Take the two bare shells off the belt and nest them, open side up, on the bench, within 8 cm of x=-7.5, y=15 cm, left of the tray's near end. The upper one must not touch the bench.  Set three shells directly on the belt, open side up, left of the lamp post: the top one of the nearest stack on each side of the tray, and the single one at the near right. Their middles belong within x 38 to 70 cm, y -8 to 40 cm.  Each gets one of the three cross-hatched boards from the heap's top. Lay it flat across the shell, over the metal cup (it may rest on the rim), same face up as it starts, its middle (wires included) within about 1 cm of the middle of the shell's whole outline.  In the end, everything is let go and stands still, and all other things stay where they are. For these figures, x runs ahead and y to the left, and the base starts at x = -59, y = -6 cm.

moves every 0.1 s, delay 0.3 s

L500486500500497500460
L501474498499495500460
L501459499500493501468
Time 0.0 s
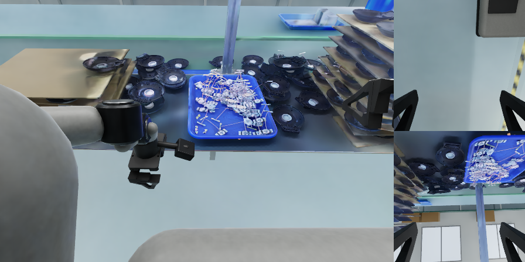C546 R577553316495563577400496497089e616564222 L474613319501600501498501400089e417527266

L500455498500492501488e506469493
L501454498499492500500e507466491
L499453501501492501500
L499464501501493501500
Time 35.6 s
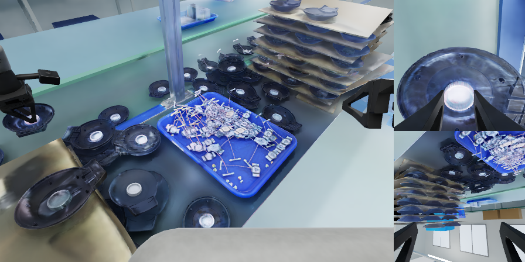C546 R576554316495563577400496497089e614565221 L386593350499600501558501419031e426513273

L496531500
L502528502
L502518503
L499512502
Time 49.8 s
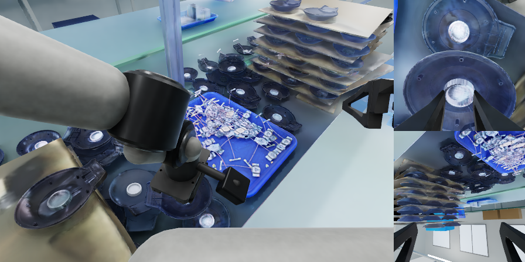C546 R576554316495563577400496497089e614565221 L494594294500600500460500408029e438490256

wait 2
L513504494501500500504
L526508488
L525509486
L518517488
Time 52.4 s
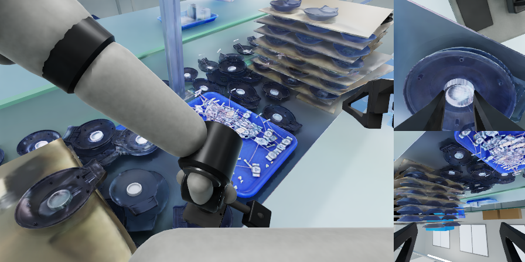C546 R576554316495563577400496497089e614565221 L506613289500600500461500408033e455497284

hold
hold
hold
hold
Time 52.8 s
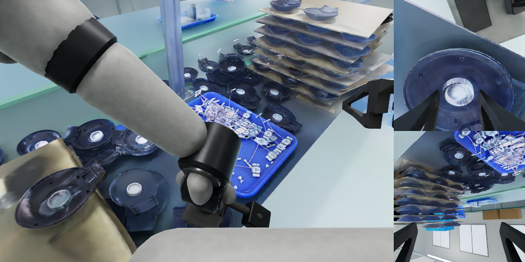C546 R576554316495563577400496497089e614565221 L506613289500600500461500408042e455496283

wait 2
L500484501
L501468502
L508463519500503500500
L515468534501505500500
L517482539501505500500
L516494534500505500500
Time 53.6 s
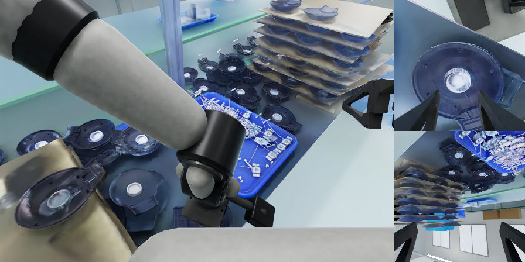C546 R576554316495563577400496497089e614565221 L508604290500600499459499409042e454492278

L515500530499505501500
L517500528499505500500
L517499529499506500500
L517500529499506500500
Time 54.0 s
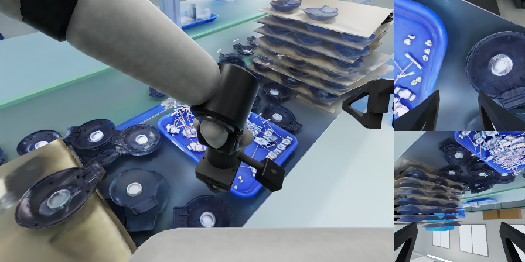C546 R576554316495563577400496497089e614565221 L513598305500600502455501411042e457489277

L516500528499505500500
L514500524498505500500
L512500520498504500500
L510500515499503500500
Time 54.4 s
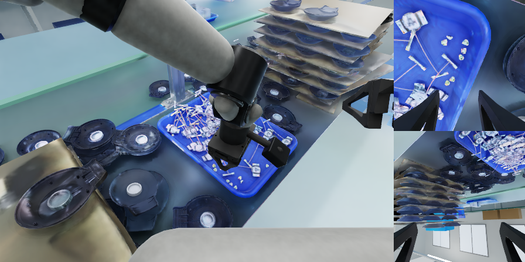C546 R576554316495563577400496497089e614565221 L520598319500600502448502415042e462492283

L507501509
L506500508499502501500
L505500508
L505500506499502500500e500506506
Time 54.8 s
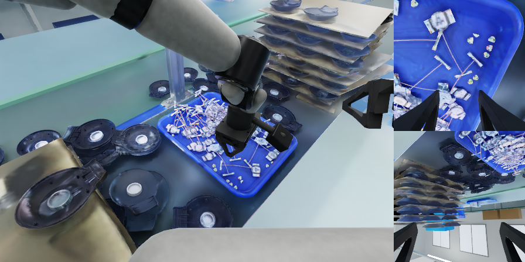C546 R576554316495563577400496497089e614565221 L524598326500600502445502416042e465494286

L504500504e498506505
L502500504499502500500
L501500505
L503500503
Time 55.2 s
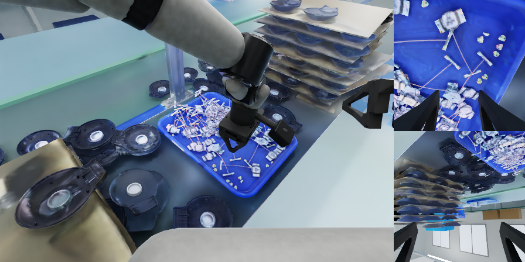C546 R576554316495563577400496497089e614565221 L526597329500600502443501418042e466496288

L503500503
L503500502
hold
hold
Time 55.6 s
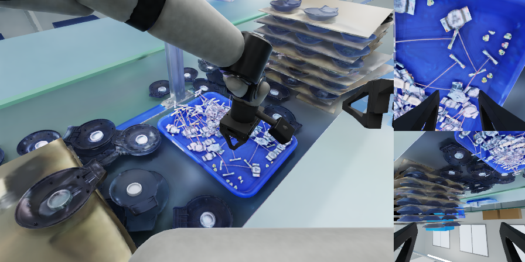C546 R576554316495563577400496497089e614565221 L527597332500600502443502418042e466497289

hold
hold
hold
hold
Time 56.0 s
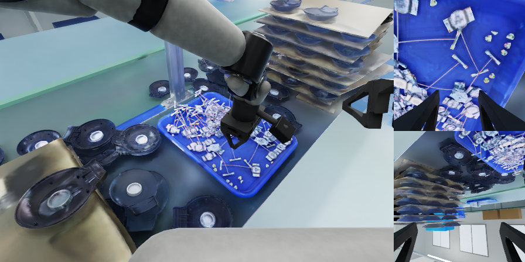C546 R576554316495563577400496497089e614565221 L527597332500600501442501418042e467497289

B503497500
B507494501
B510490501
B513488500
B514487500
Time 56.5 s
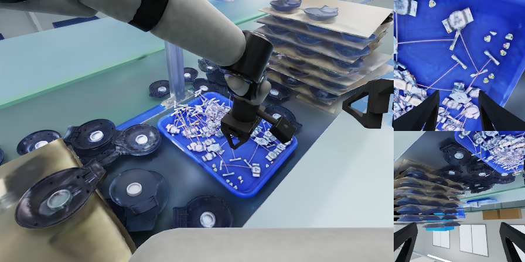C546 R576554316495563577400496497089e615565222 L527597332500600501442501418042e467497290

B514487500
B514487500
B514487501
B514487501
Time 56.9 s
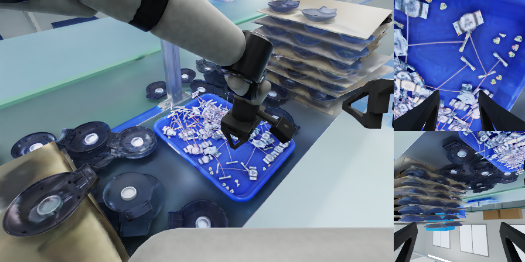C546 R579552320495563577400496496089e618563226 L530596336500600501443501418042e470496293

B514487500
B515487500
B515487500
B515487501
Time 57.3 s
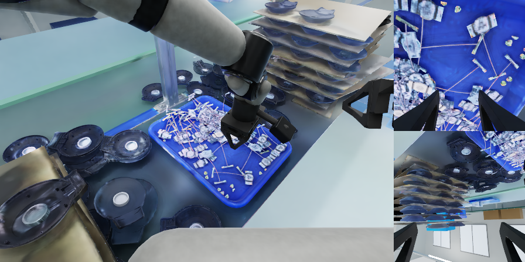C546 R577552317494563577400496496089e617564223 L528596333500600501443501418042e468496290

B514487501
B514487500
B514487500
B514487500
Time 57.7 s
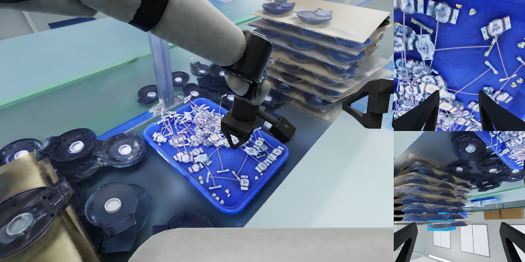C546 R576553319496563577400496497089e614564224 L527597335500600501442501419042e466496293

B514487500
B514487501
B514487501
B514487500
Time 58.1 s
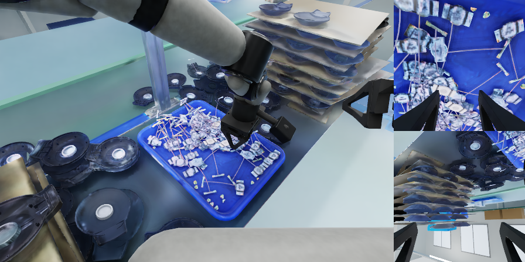C546 R577555319495563577400496496089e616566225 L528599334500600501443501418042e468498292

B515487500
B515487501
B515487501
B514487501
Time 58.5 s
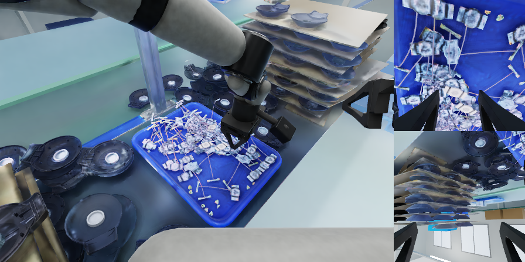C546 R574556319495563577400496497089e613568224 L525600334500600501443501418042e465500292

B514487501
B514487500
B514487500
B514487500
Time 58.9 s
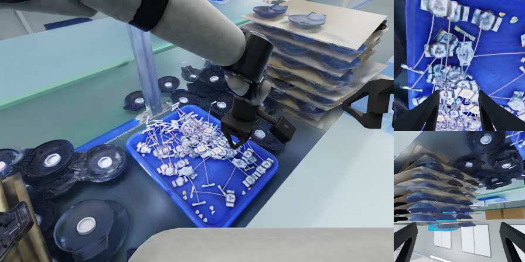C546 R576552317495563577400496497089e614563223 L527595333500600501442501418042e466495291

B514487501
B514487501
B515487501
B515487500
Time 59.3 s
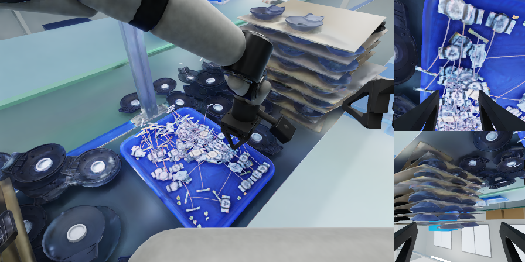C545 R575550320495563577400496496089e614562226 L526594336500600501443501418042e465494293

B515487500
B514487501
B514487501
B514487501
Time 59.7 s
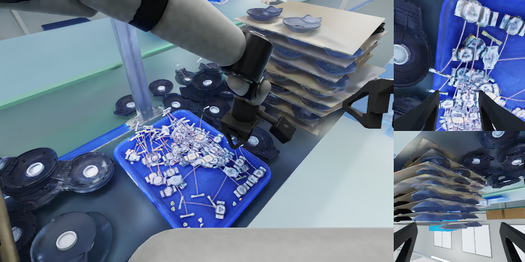C545 R574554316495563577400496497089e613566221 L526598331500600501443501418042e465498289

B514487500
B514487500
B514487500
B514487501
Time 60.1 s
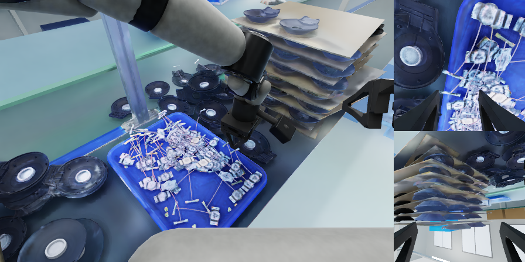C545 R575558317495563577400496496089e614569223 L526601333500600501443501418042e466501290

B515487501
B515487501
B515487501
B514487500
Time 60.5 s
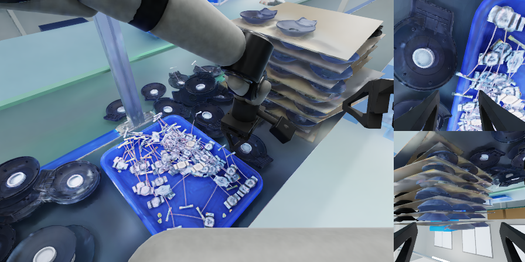C546 R577555317495563577400496497089e616566223 L529599333500600501443501418042e468498290

B514487500
B514487501
B514487501
B514487500
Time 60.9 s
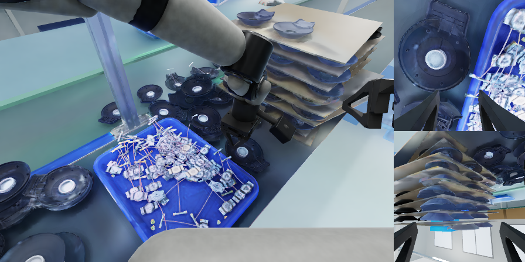C546 R574552317495563577400496497089e613563223 L525595333500600501442501418042e465495291

B514487500
B514487501
B511490500
B508494500
